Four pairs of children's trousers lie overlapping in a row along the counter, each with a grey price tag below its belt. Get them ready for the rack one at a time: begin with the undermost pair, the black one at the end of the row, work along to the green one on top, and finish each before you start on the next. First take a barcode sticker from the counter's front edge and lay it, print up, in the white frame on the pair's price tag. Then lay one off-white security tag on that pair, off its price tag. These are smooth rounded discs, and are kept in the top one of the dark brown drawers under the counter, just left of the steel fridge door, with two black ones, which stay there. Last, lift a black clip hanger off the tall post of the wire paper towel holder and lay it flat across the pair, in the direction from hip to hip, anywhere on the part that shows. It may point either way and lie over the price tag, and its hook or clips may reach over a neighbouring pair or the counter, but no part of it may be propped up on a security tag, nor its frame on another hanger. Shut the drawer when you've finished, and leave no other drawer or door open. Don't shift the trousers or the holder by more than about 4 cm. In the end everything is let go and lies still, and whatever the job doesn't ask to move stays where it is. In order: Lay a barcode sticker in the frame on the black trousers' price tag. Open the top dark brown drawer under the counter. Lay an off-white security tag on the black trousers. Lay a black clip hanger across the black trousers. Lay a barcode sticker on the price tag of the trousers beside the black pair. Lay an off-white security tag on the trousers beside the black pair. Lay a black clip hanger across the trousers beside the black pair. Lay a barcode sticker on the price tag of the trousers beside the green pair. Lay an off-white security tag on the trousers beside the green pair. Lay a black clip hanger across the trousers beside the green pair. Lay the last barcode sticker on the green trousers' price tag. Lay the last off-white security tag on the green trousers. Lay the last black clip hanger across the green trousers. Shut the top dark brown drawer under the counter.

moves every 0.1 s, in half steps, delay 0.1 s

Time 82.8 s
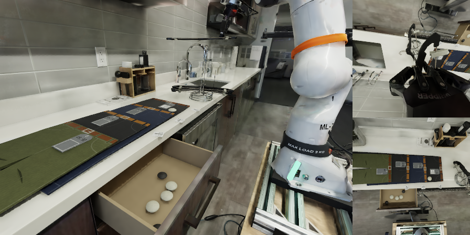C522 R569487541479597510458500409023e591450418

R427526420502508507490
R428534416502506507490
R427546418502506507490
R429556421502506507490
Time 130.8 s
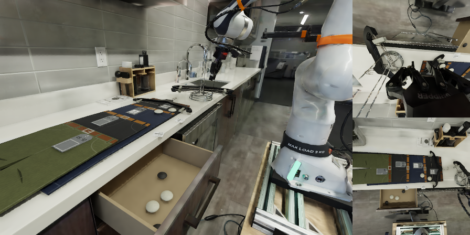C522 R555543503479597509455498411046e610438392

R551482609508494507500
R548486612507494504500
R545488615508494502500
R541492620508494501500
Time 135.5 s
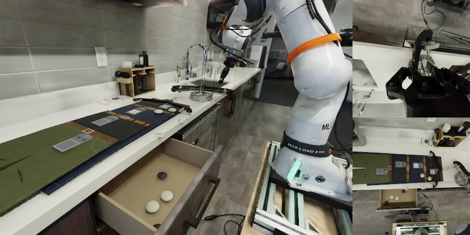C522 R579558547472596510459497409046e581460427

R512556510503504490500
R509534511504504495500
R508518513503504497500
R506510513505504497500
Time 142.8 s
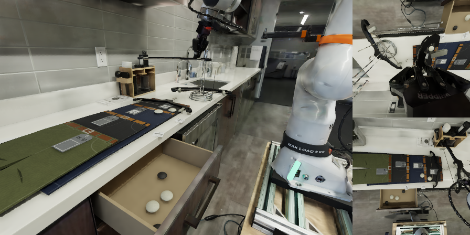C522 R527516490481597513442500419023e611437386

R437556434505504506490
R439554434505504506490
R439554434503504505490
R441554435503506505490
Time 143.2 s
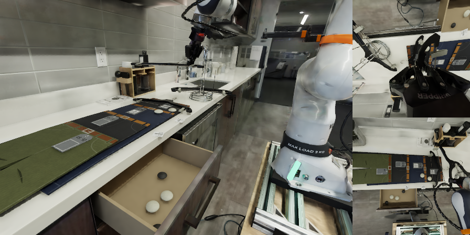C522 R519524481481597514440500420023e610437384

R440554437503506503490
R440556439503506503490
R438558438503504503490
R437562442503504503490
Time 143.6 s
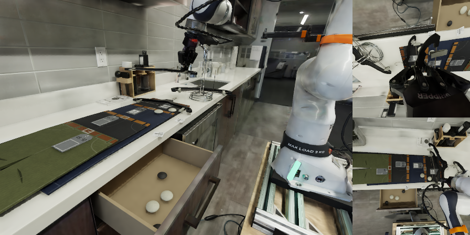C522 R511531471481597515437500422023e609437384

R437562442503504503490
R436564444503506503490
R436562444503506503490
R436562444503506503490
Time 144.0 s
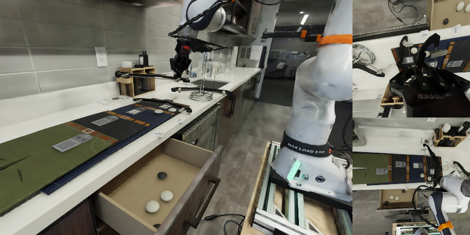C522 R502538462481597515435500424023e605437384

R436562444503506503490
R437564442503506503490
R437564442
R437564442501504503490
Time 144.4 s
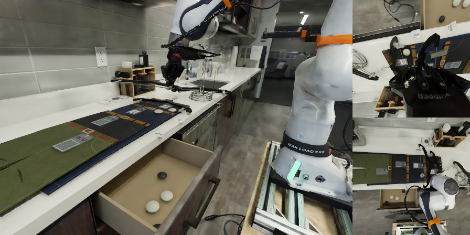C522 R493546453482597517433500426023e599437384

R437566442501504503490
R438566445501506503490
R442574452501506503490
R446582458
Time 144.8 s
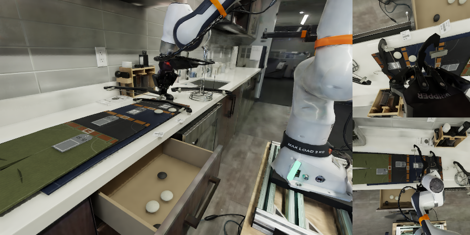C522 R486554443482597517431500428023e592438385

R458594474
R467602485
R478608495
R485610500
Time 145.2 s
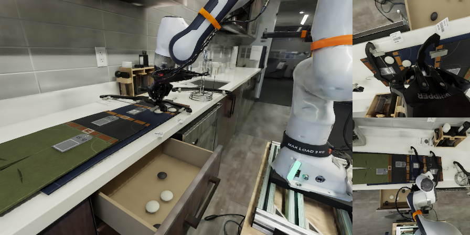C522 R481565439482597518430500429023e583441387

R490590499
R492568499
R494542500
R495522503
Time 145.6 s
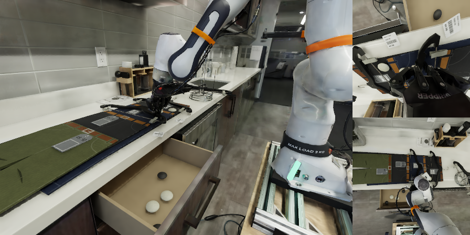C522 R480577438483597518430500429023e575444389

R495512503
R497510501
R497512501
R497512501
R499512502
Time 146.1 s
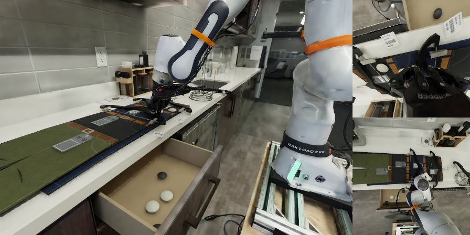C522 R479578438482597518430500429023e574445389

R499510502
R502508501500500500514
R503508499500500500513
R504508499501500498513
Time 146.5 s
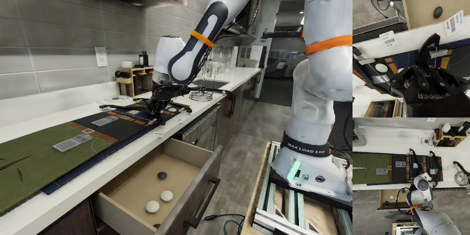C522 R479579439481597518430500429027e573445390

R504504499501500498505
hold
R501494498
R499492497
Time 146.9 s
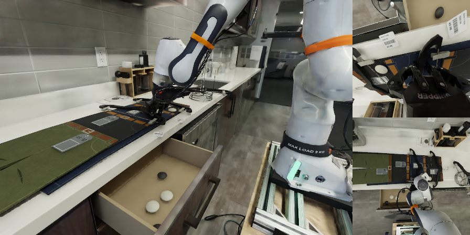C522 R479580439482597518430500429037e572446390

R499492497
R499492497
R501492498
R500494500
R503462499
R504430499
